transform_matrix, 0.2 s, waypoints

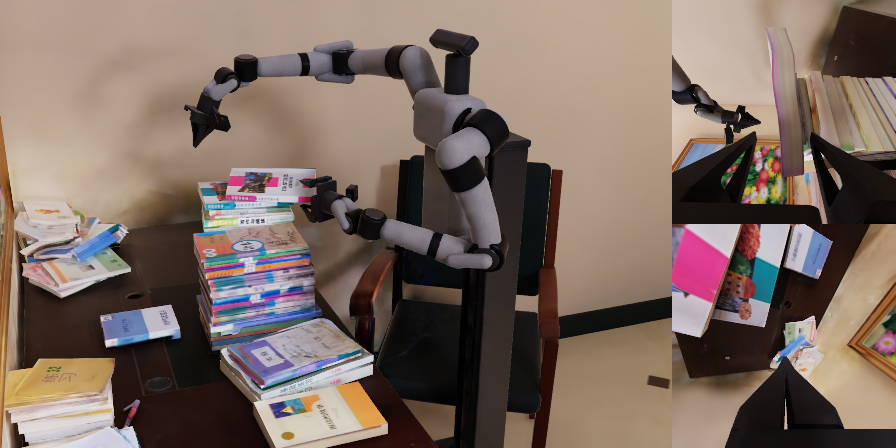R 548 -402 432, 36 -5 -93, 90 26 33, 0. L 303 -218 317, 40 -92 0, 0 0 -100, 66. Camera 922 1696 967, -33 -88 -34, -94 35 0
right matrix: -0.228 0.904 0.361 0.548 0.963 0.264 -0.055 -0.402 -0.145 0.335 -0.931 0.432; gripper: 0.000
left matrix: -0.917 -0.004 0.398 0.303 -0.398 -0.004 -0.917 -0.218 0.005 -1.000 0.002 0.317; gripper: 0.066

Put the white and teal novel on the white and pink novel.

right matrix: -0.228 0.904 0.361 0.548 0.963 0.264 -0.054 -0.401 -0.145 0.335 -0.931 0.432
left matrix: -0.918 -0.005 0.396 0.302 -0.396 0.000 -0.918 -0.220 0.005 -1.000 -0.002 0.314
